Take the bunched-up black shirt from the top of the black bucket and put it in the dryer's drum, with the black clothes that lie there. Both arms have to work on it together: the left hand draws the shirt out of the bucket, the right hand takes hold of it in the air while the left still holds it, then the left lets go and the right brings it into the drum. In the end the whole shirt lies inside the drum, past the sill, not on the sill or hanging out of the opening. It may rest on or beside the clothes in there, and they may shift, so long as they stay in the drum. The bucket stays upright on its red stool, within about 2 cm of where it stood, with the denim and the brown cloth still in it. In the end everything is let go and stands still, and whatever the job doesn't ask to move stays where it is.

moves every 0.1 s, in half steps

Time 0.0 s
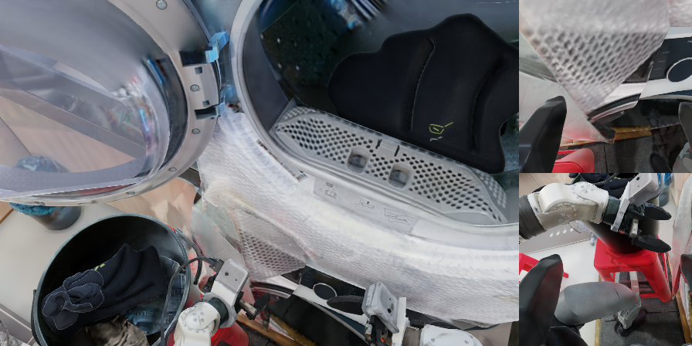C557 R519650280412540525541536584079e580639232 L496690309553557563579493440078e474648237

L486456497502484499500
L470414494507470498500
L460376496509458496500
L448366501511454499500
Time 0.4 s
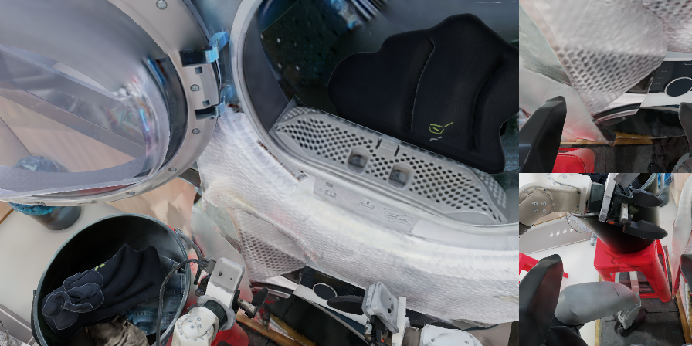C557 R519650280412540525541536584079e580639232 L493677307542555572588494453078e475649232

L463410499506468500500
L480458497502484499500
L490492498500494500500
L494498499
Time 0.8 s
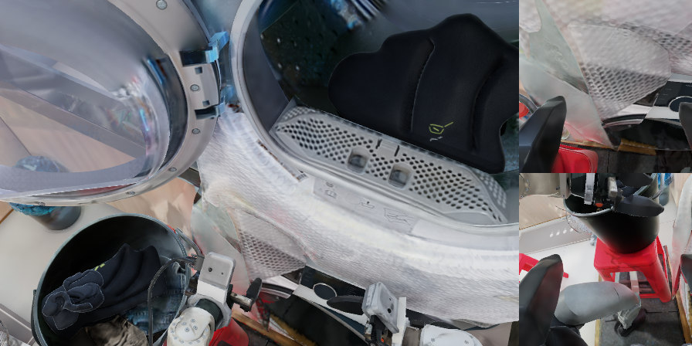C557 R519650280412540525541536584079e580639232 L490669307536554577592495461078e476650231

L494498499
L494500500
L496500501
hold
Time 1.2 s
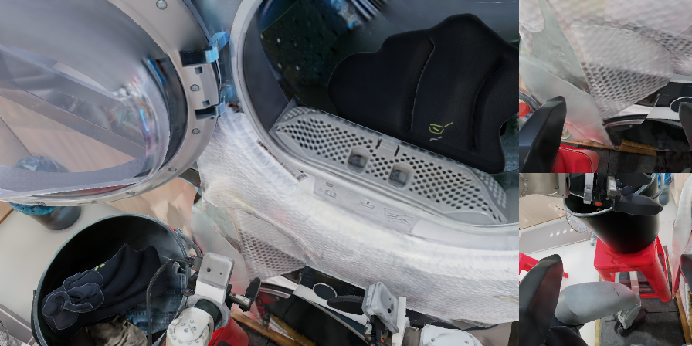C557 R519650280412540525541536584079e580639232 L489669307535553577592495462078e476650231

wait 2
L498500500e500500500
L493498502502496500500e500500498
L485494509506490501500e500500498
L478490513508484502500e501500496
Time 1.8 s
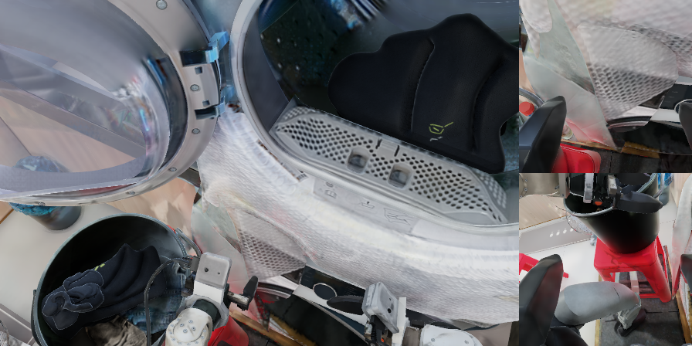C557 R519650280412540525541536584079e580639232 L488669308531552579594496465078e476650231

L471486515512478503500e499500496
L463484517514474503500e499500496
L454478517515470504500e500500494
L444474517515464504500e497500495
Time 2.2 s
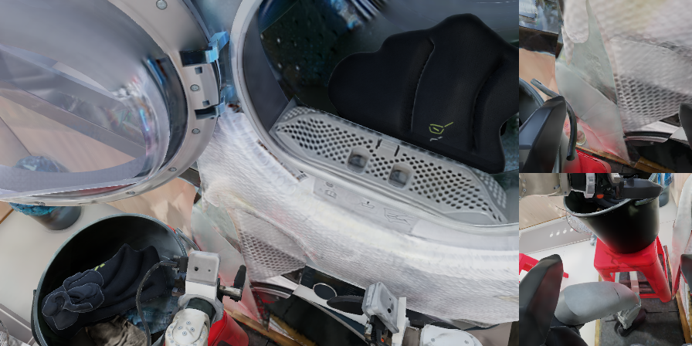C557 R519650280412540525541536584079e580639232 L481666311516547587598500481078e476650230

L437474513516458502500e498500493
L432470509518456501500e498500493
L425470503518452501500e498500491
L419470496516448500500e496500493
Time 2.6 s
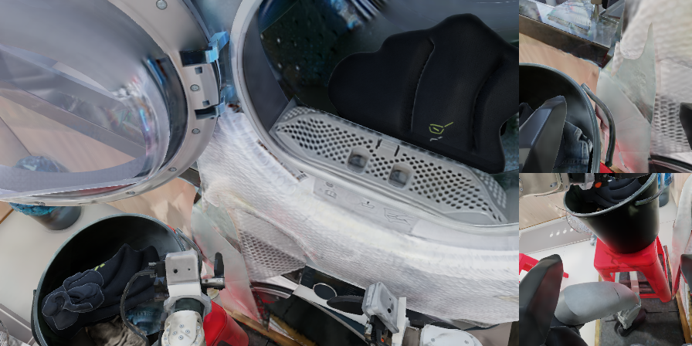C557 R519650280412540525541536584079e580639232 L469663312491539592600502509078e476650229

L417474487515444500500e496500493
L415476478513442499500e496500491
L415478468511442497500e498500491
L415482460510442494500e496500491
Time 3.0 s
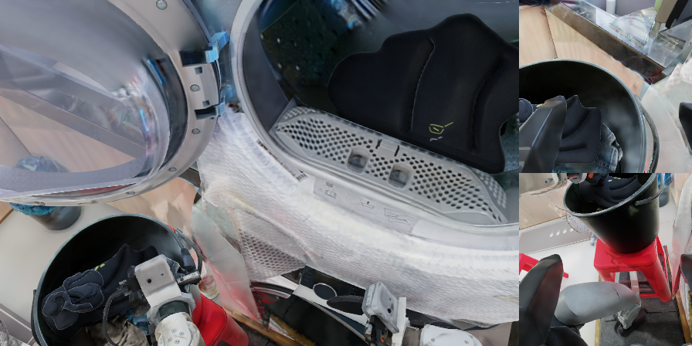C557 R519650280412540525541536584079e580639232 L455660308460534585591499542078e476650227

L419488452508442494500e496500491
L425492446506442493500e496500491
L432496441504444493500e496500491
L441500439502446490500e496498493
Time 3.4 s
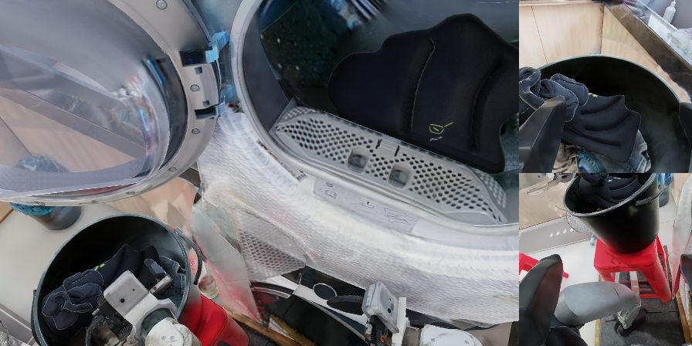C557 R519650280412540525541536584079e580639232 L443659299435534568571494570078e476650226

L449502440501450490500e496498493
L458506440499454489500e496498493
L465506444498460491500e498500493
L472506449498466493500e498500493
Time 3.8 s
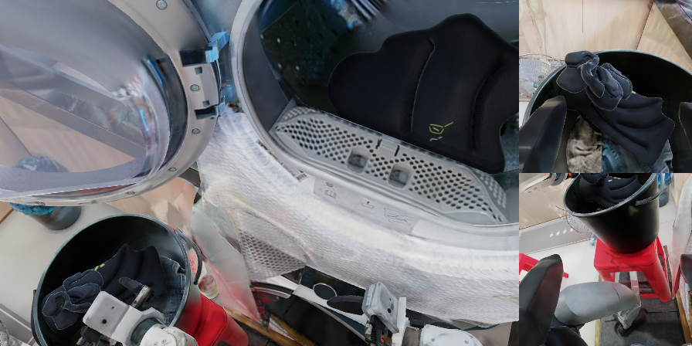C557 R519650280412540525541536584079e580639232 L437661291423539550551491585078e475650225

L477504459498472493500e497500495
L483504469497478495500e497500497
L489500479499486498500e497500497
L494498490500494500500e497500497
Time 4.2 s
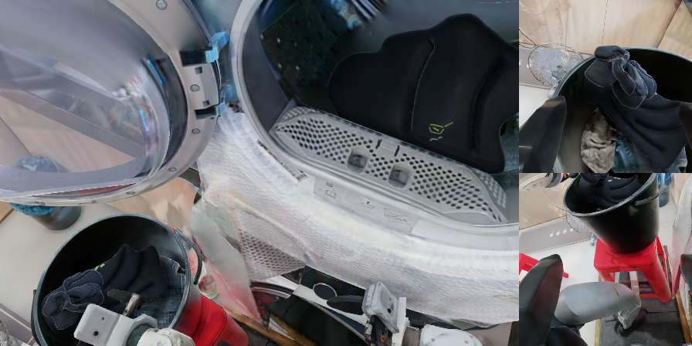C557 R519650280412540525541536584079e580639232 L434662285418544538538491592078e475650225

L495496497
L496496499
L496496499
L496496499
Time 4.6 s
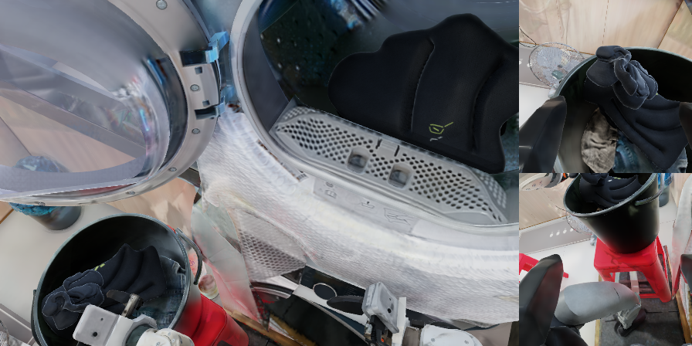C557 R519650280412540525541536584079e580639232 L434662284418544538538491592078e475650224

L499496498
hold
hold
hold
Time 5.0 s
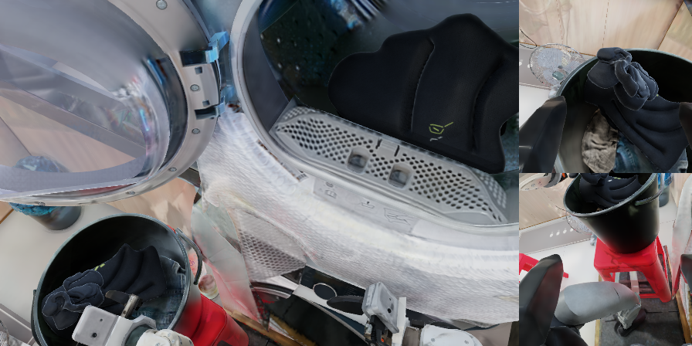C557 R519650280412540525541536584079e580639232 L434661284418543538538491592078e475650225

hold
L473514508500496502500
L447528513500494502500
L434536514500492502500
L437538513500492500500
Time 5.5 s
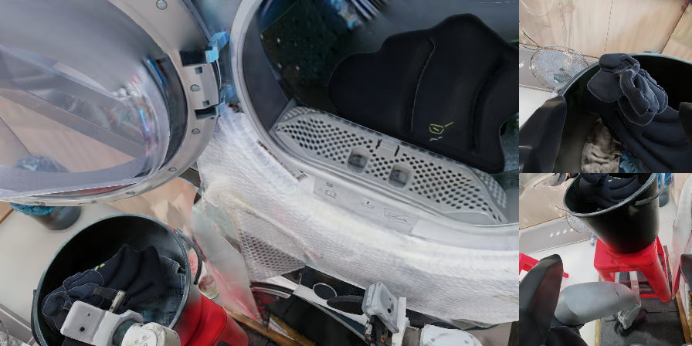C557 R519650280412540525541536584079e580639232 L428665286417542536536491593078e473649227

L443534512500492500500
L448530511500494500500
L459524506
L467520506
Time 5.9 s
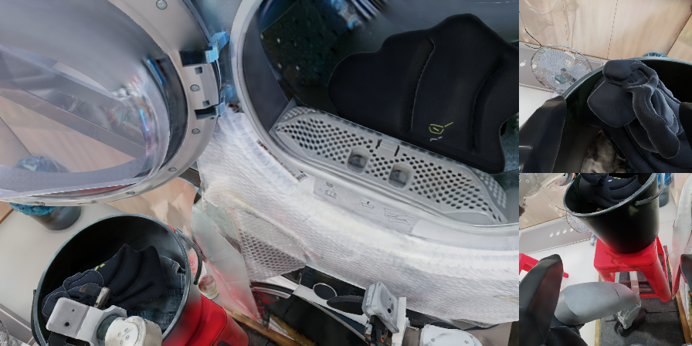C557 R519650280412540525541536584079e580639232 L419671289416543533533491594078e470648231

L473516508
L475512508
L480510505
L482508506
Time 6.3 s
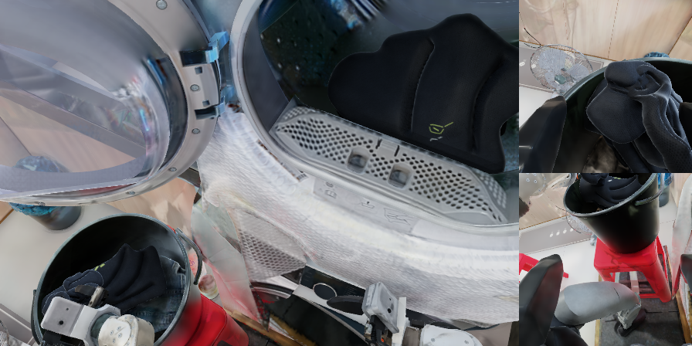C557 R519650280412540525541536584079e580639232 L416673290416543533533491594078e469647233

L482506506
L482506506
L484504504
L489500503
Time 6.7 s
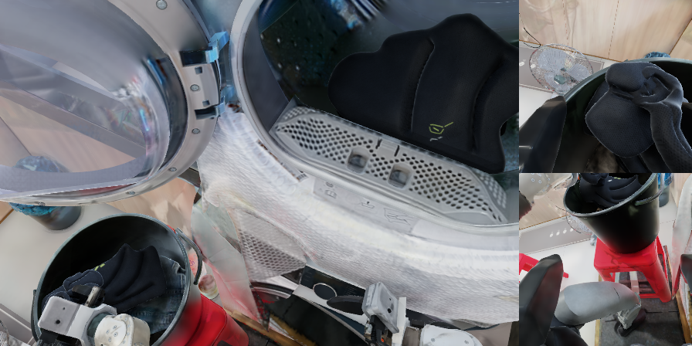C557 R519650280412540525541536584079e580639232 L414676290416543533533491594078e469647235

L493496504
L495494505
L495494505
L495494503
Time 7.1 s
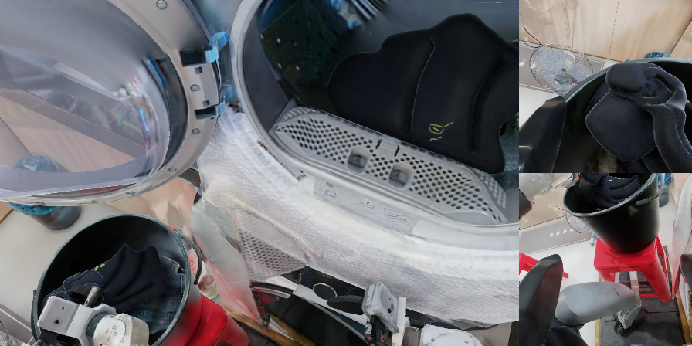C557 R519650280412540525541536584079e580639232 L413676290416543533532492594078e469647236

L495494503
L497496503
hold
hold
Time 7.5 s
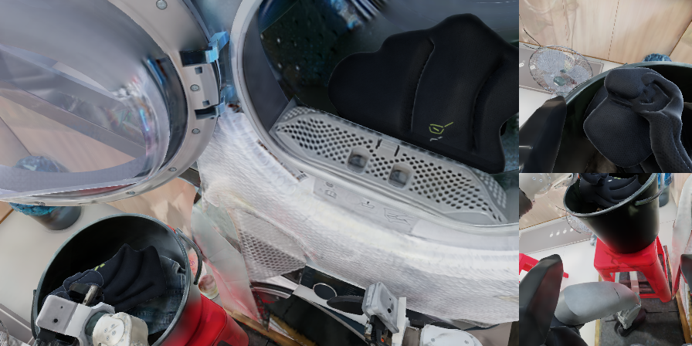C557 R519650280412540525541536584079e580639232 L413675291416543533532491594078e468646236

hold
hold
L500500500500500502460
L500500500500500502460
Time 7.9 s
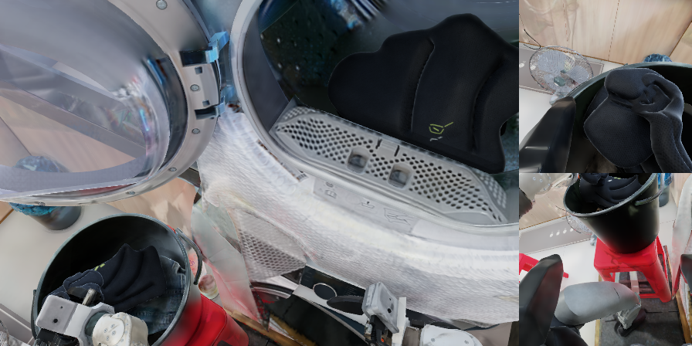C557 R519650280412540525541536584079e580639232 L412675290415542532532492594057e468646236

L500500500500500500460
L503500503500502498460
L503500503500500498463
L501496502502500500467
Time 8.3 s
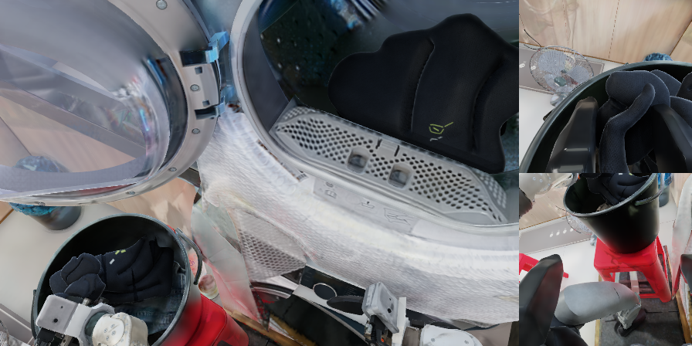C557 R519650280412540525541536584079e580639232 L413675290416543533533492594034e468646236

L500498500502498500467
L501498502502500500467
hold
hold
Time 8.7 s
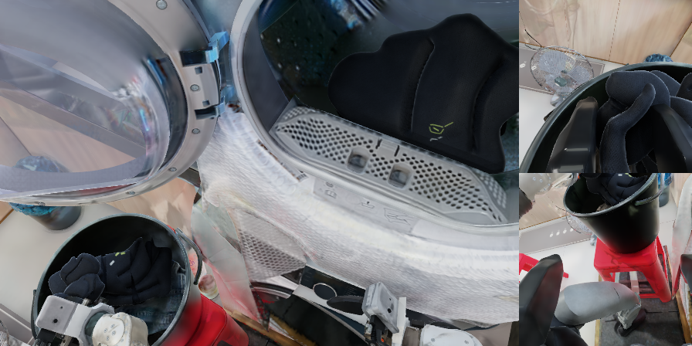C557 R519650280412540525541536584079e580639232 L412675290416542533532492594034e468646236

hold
hold
L502472500501504502490
L504444501501508504490
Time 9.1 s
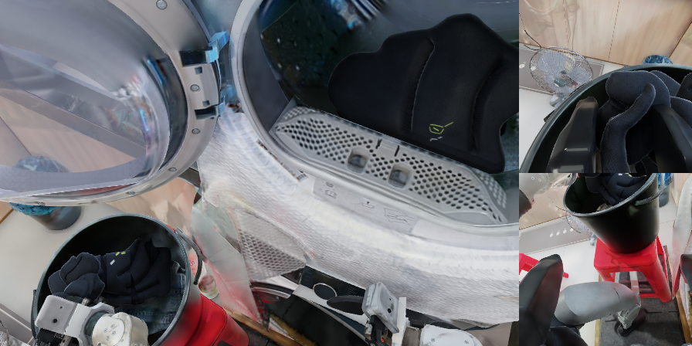C557 R519650280412540525541536584079e580639232 L413673290416542533533491594034e468646235

L505420503503514505490
L505412503502514507490
L504412501503514505490
L504410499504514507490
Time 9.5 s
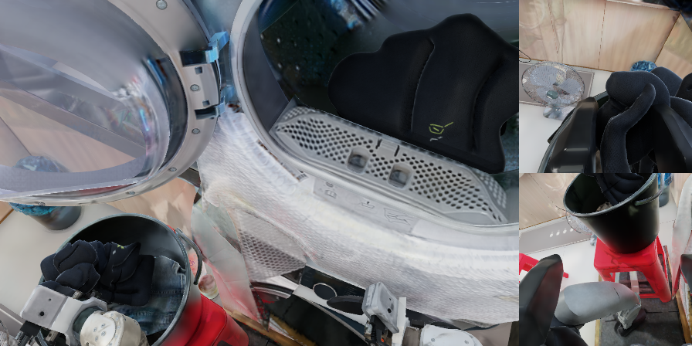C557 R519650280412540525541536584079e580639232 L414659291418538542542491590034e464645231

Re512492503 L505410497504518509490
Re514490503 L509412498505520512490
L513412497507524514490
L519414497508530517490
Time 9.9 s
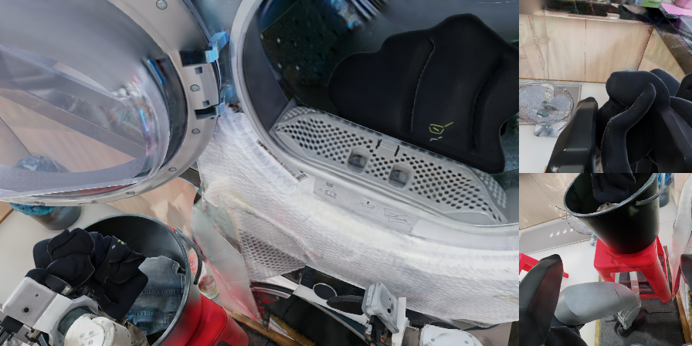C557 R519650280412540525540536584079e582638232 L417644292422531554555492583034e460642227

L514434495507524514490
L516432496508524517490
L517426496510526517490
L512436495508522517490
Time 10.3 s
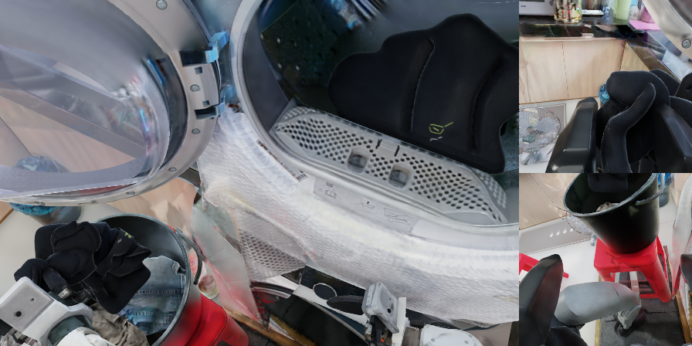C557 R519650280412540525541536584079e582637232 L421633292430521568569494572034e456639222

L513434497509524515490
Re514490503 L516428496508526517490
Re515490504 L510438494509520515490
L516438496511524513490
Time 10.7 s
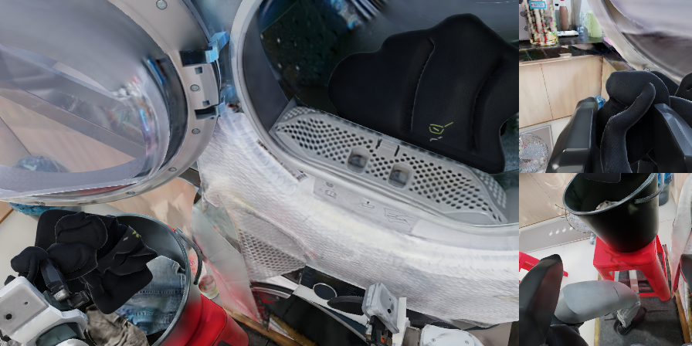C557 R519650280412540525540536584079e584636232 L425624292441513579580498560034e453635218

L520436495511530513490
R497484505507502504500 L530430497512538511490
R492466508515502508500 L535436499513540507490
R484438514525502515500 L539444502512540503490
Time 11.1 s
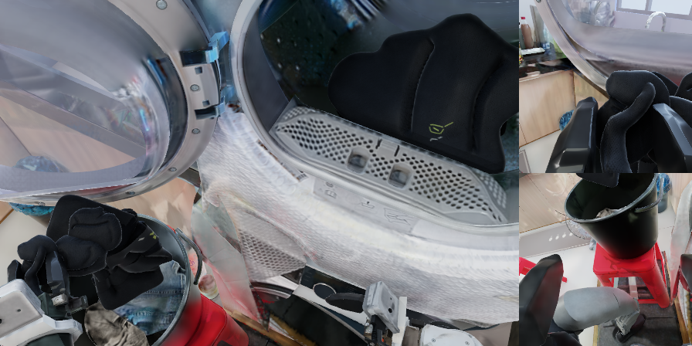C557 R518647281411536528540534585079e583637233 L432614293461505592592499539034e451632215

R481422518531502516500 L539446502512542503490
R479414519534504519500e501500519 L537446501512542503490
R479414517534504519500e502500523 L535450501510540502490
R480414515534504521500 L533450500510540501490
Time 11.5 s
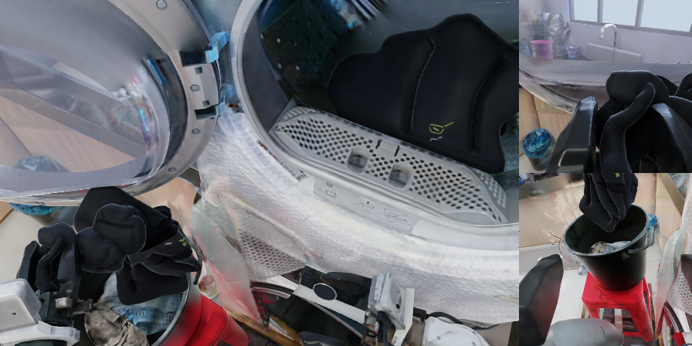C557 R514633285409520535539521590079e583637236 L441607295488499599599499512034e449628214

R478412515534502521500 L535450501510540501490
R479412517534504521500 L534450503511540499490
R476408512536502520500 L536452503511540499490
R478418507532500519500 L542456507511542497490
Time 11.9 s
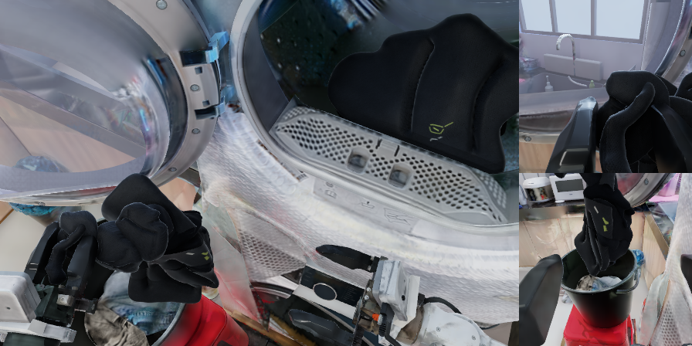C557 R511619289408503540540507591079e582637243 L449599296515494599599500485034e447625216

R481430503527500517500 L545462509509542496490
R490458499515500512500 L550468513506544493490
R495480497509500504500 L550472513504544493490
R499490496 L527482507501526494490
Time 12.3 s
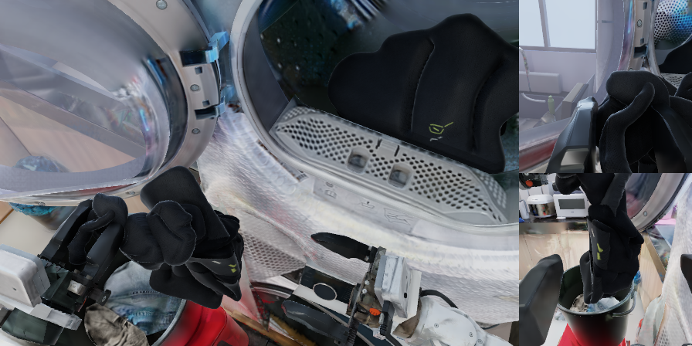C557 R509613290408495540539503592079e582637246 L460594298541490591591500459034e444621220

R499492496 L523486508501522494490
R499492496e515486506 L523484508501522494490
R499492496e519484507 L527478509503526495490
R498492493 L511486507501516494490
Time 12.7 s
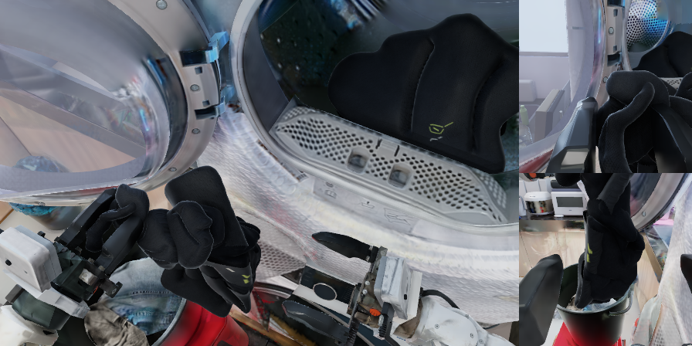C557 R509613290409495540540501592079e584636247 L466591299554489583584500445034e443619224

R497492495 L507490506501512494490
R499498498 L505488505501510494490
L505484503501510496490
Re514486503 L503486505501510496490
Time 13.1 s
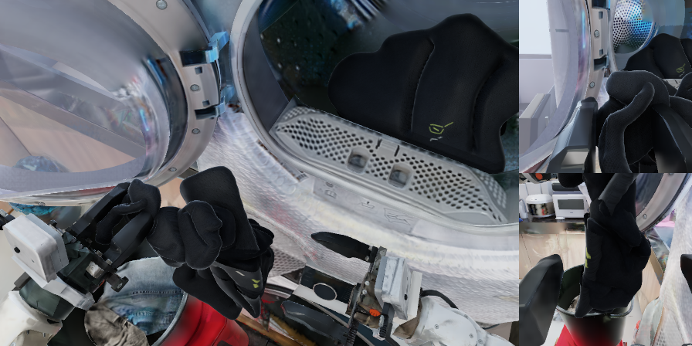C557 R509612289408494540540501592079e584635247 L469591300561488578579500438034e443617227

Re515486504 L503488505501510494490
L503486505501508494490
L501486504501508494490
L497488503501504496490
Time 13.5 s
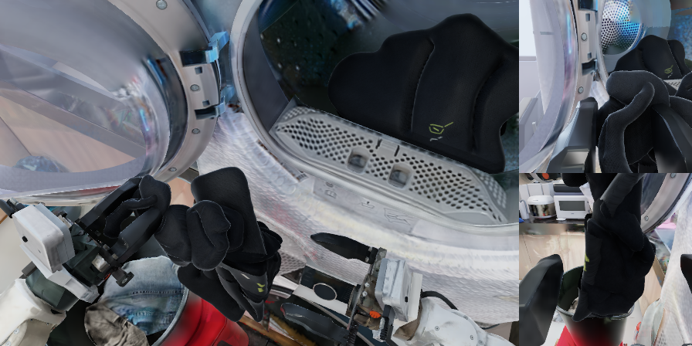C557 R509612289408493539539501592079e585634248 L472590301567487574574500433034e442616229

R501502502 L491490502
L487492501
L488490499
L487488501503496497490
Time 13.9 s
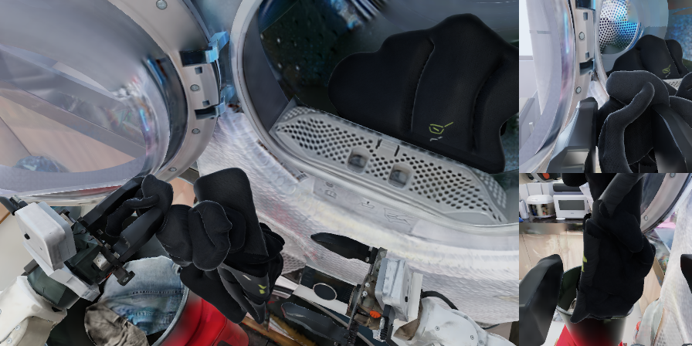C557 R509612289408494539539501592079e586634248 L472590301567488573574499432034e442616229

L487488501503496497490
L488488499
L492490498
L494492499
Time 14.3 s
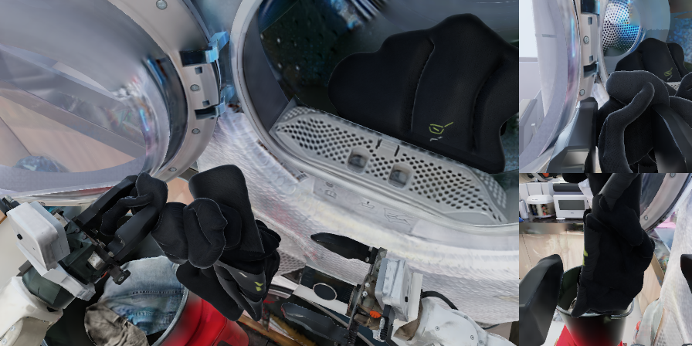C557 R509612289408494539539501592079e586634248 L471589301566486574574499433034e442616229

L498496500
hold
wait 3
R479486511
R458470520
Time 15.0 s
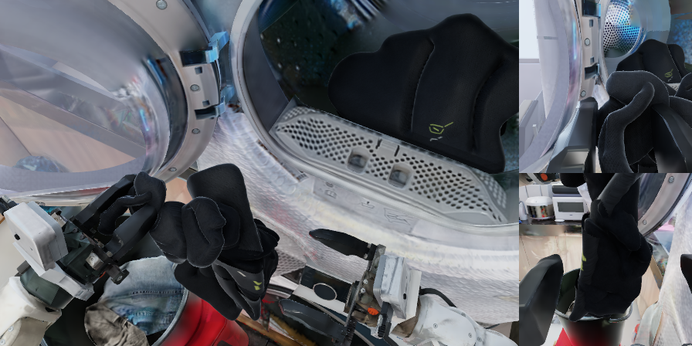C557 R507609290408492539540499592079e584634251 L471588301566486574575499433034e442616229

R442472524
R446490523493500496500
R455502522493502496500
R473508516495502497500
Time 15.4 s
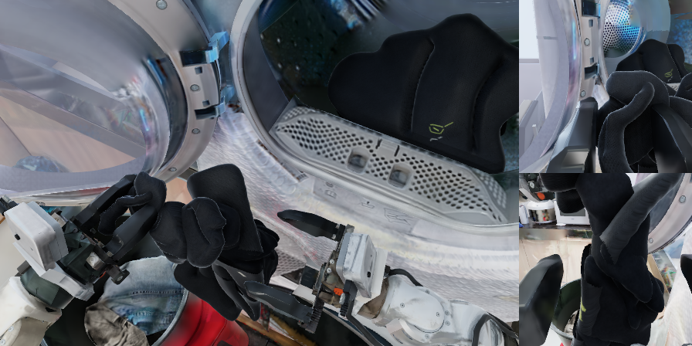C557 R498605293408492539539500592079e576633264 L471588301566486574575499433034e442616229

R478506513
R480504515e488490522
R478500515e486490523
R482502514
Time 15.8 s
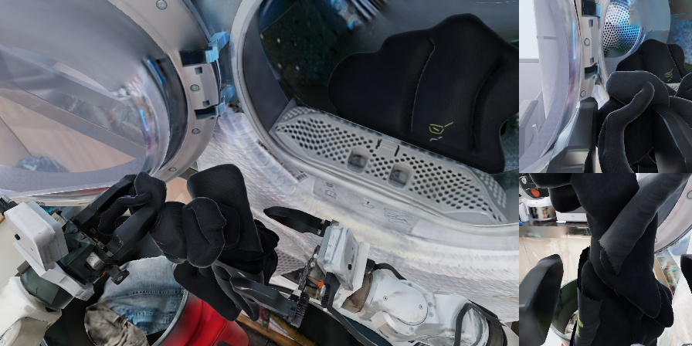C557 R494606295408494538538501592079e573632268 L471588301566486574575499433034e442616229

R485498511
R485498511
R484496513
R484496513
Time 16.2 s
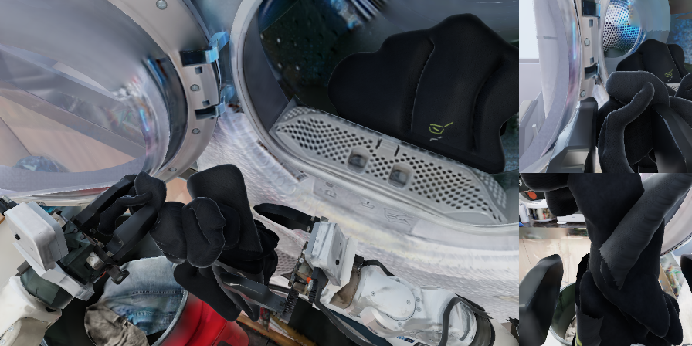C557 R491606295408494538538501592079e571632269 L471588301566486574575499433034e442616229

R491498510
R496498507
R501498504
R501496504
R501496504
R501496504
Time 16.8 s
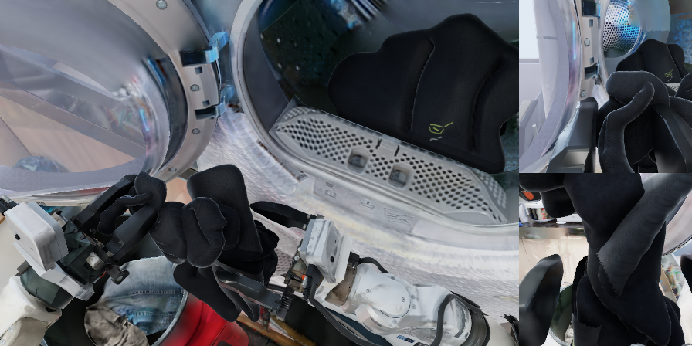C557 R490606296408494539539501592079e570632270 L471588301566486574575499433034e442616229

R501496504
R501498502
R500498502
hold
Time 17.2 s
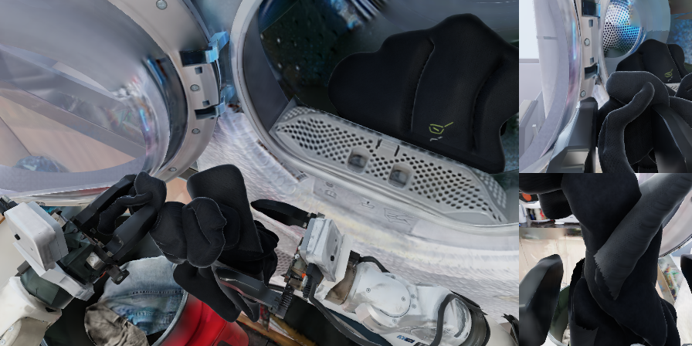C557 R490605297408494539539501592079e570632270 L471588301566486574575499433034e442616229

R500500500498500500460
R500500500498500500460
R499500498498500500460
R499500498500498500460
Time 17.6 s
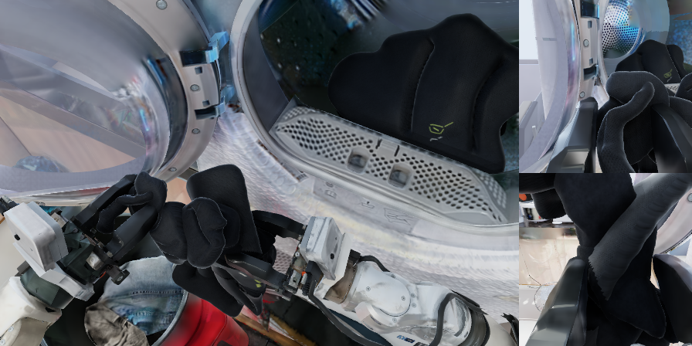C557 R490605297409494540540501591041e570632270 L471588301566485574574499433034e442616229

R499500498500498500461
R499500498500498500462
R499500496500498500463
R499500498500500500463
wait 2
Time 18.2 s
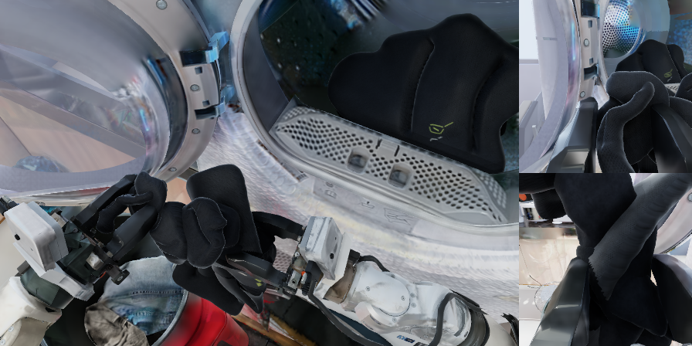C557 R490606297409494540540501591038e569632270 L471588301566485574574499433034e442616229

hold
hold
L500500500500500500540
L500500500500500500540
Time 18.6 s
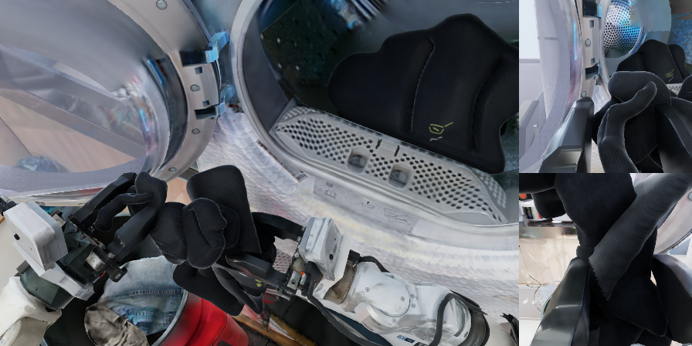C557 R490606297409495540540501592038e569632270 L470588301565485575576499434049e442616229

L500500500500502500539
R501492502 L507504496498504500519
R503494503 L514508493498508501506
R503494505 L514508493498508501500
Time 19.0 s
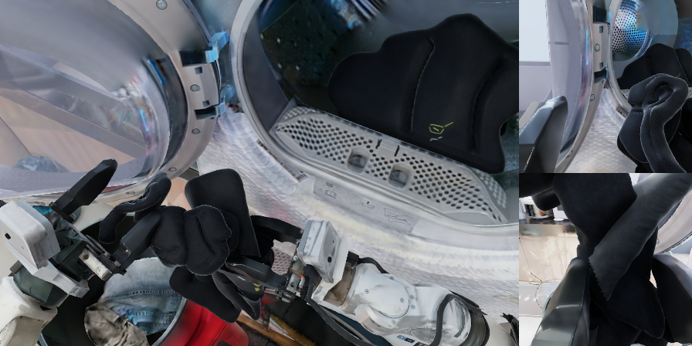C557 R490607297408496539539500592037e569632270 L469587302563484576577499436076e442616229

R503492505 L514508493498508501500
R501492504 L514508495498508501500
R501492504 L514508495498508501500
R503494505 L514508495498508501500
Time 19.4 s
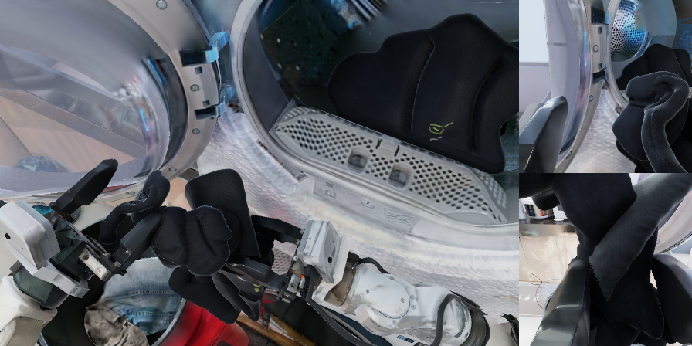C557 R490606296408496539539500592037e570632270 L469587302563484576577499436076e442616229

R519474515497506512490 L501508482496506501500
R533454523490510522490 L488508466496506501500
R556424539483518535490 L471498445
R571410545479520542490 L455480433502496500500
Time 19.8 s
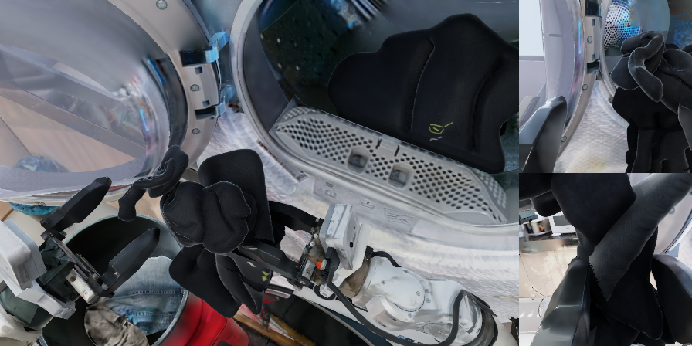C557 R495599300411488545544511589037e570632270 L466589295565486574575497434078e443616224

R581402548475522547490 L458468421504490501500
R584400550473522549490 L468460415504486501500
R586416551469528548490 L480462425504488501500
R587436553466532545490 L485468436504488501500
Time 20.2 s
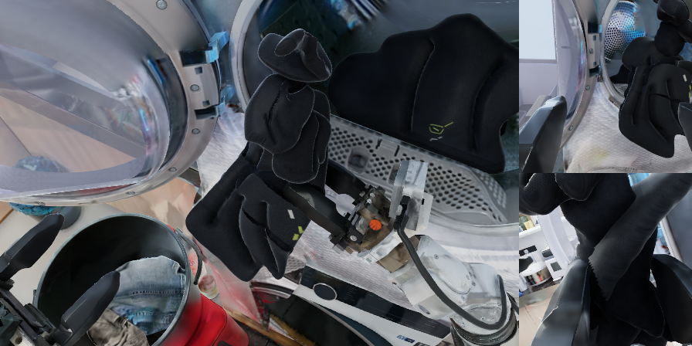C557 R509583308424474560550536579037e570630272 L460583282560485579579499439078e444617217

R587462553462538542490 L491484463502492500500
R582474550463538540490 L494496484
R581484548461538538490 L496504499
R581486548462538536490 L496508501
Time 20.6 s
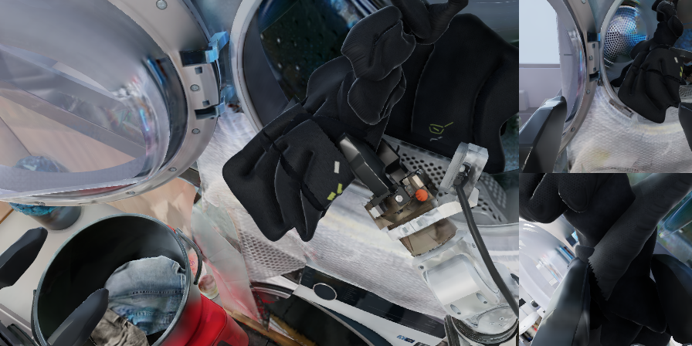C557 R522578316447474580554563556037e568630273 L460580279558484580581501441078e444617215

R577494547462538536490 L495508503
R572500548461538538490 L497508503
R563516551461538540490 L497508503
R560524555465540541490 L500506502
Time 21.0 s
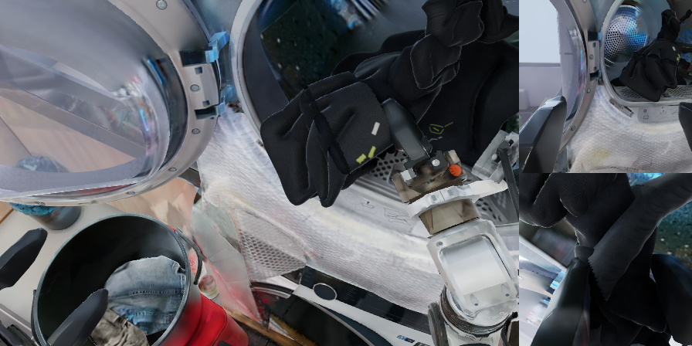C557 R534578324470483594545584529037e563629276 L460581279558484580581500441078e444617215

R554532553467540541490 L500506502
R551532552467540539490 L500504502
R549532550467540539490
R547532549468538537490
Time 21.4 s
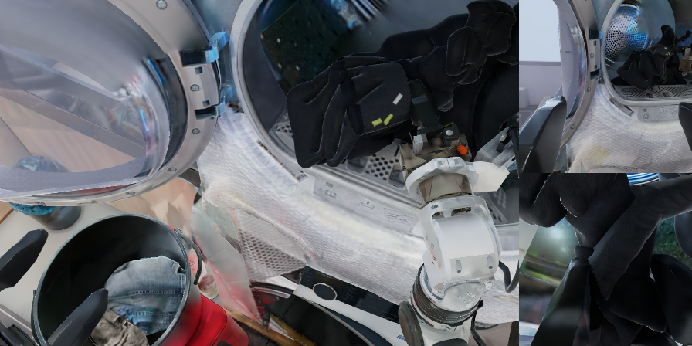C557 R542583332495498600525597503037e554628277 L460581279558485580581500441078e444617215

R547534549470538536490
R547532549471538534490e449476512
R546536553471536526490e455472513
R549540558468536519490
